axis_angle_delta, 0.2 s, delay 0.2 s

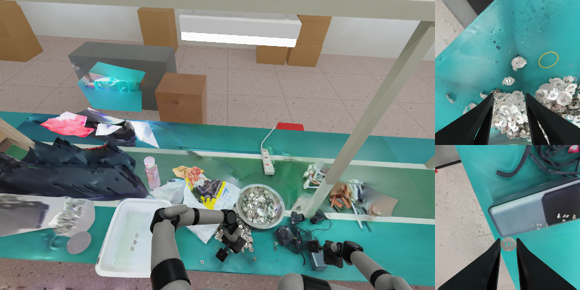R 290 -458 91, -2 -1 -100, 98 -21 -2, 20. L 325 -23 59, 0 0 -100, 58 82 0, 40. Camera -82 54 1170, 70 3 -71, 7 -100 3

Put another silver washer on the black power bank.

right position: 0.5 -0.2 -0.6; rotation: -0.28 -0.95 0.12 1.0; gripper: 0.8
left position: -0.1 -0.4 -1.0; rotation: -0.36 0.33 -0.87 0.8; gripper: 4.1
